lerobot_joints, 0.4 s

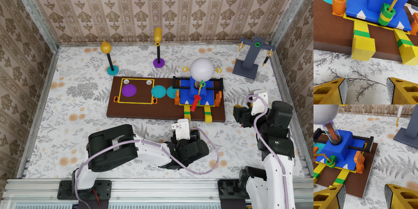R joints -13 36 30 -25 -25 -11, 259 -294 188, 85 23 -48, 23 -97 -5, 43. L joints -76 118 61 7 -51 -64, 227 -101 45, 85 -23 -48, -6 -94 33, 43. Camera -171 2 959, 50 3 -87, 0 -100 -3
{"right_j1.pos": -12.9, "right_j2.pos": 36.2, "right_j3.pos": 29.7, "right_j4.pos": -25.0, "right_j5.pos": -25.0, "right_j6.pos": -11.2, "right_grip.pos": 46, "left_j1.pos": -76.5, "left_j2.pos": 117.9, "left_j3.pos": 61.4, "left_j4.pos": 7.4, "left_j5.pos": -51.0, "left_j6.pos": -63.6, "left_grip.pos": 46}

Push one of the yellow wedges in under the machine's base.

{"right_j1.pos": -11.8, "right_j2.pos": 35.2, "right_j3.pos": 29.2, "right_j4.pos": -21.1, "right_j5.pos": -24.3, "right_j6.pos": -11.5, "right_grip.pos": 46, "left_j1.pos": -76.4, "left_j2.pos": 117.8, "left_j3.pos": 61.7, "left_j4.pos": 7.2, "left_j5.pos": -51.8, "left_j6.pos": -64.0, "left_grip.pos": 46}
